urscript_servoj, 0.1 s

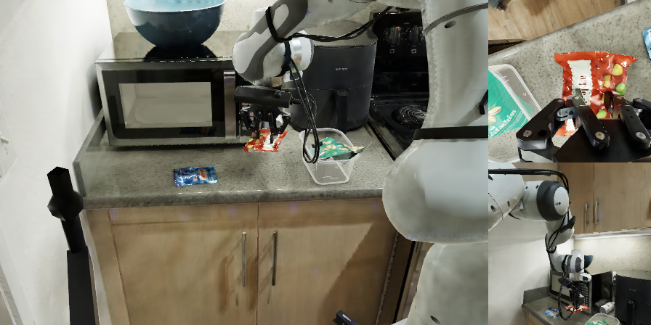R joints -19 37 15 -98 -12 135 44, 671 -66 97, 0 1 -100, 65 76 0, 34. Camera -245 430 651, 78 -37 -51, -43 -90 0
servoj([-0.3305, 0.6477, 0.2626, -1.7121, -0.2174, 2.3512, 0.7643])
rq_move(158)

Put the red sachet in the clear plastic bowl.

servoj([-0.3402, 0.6148, 0.2725, -1.7192, -0.2068, 2.3167, 0.7410])
rq_move(254)
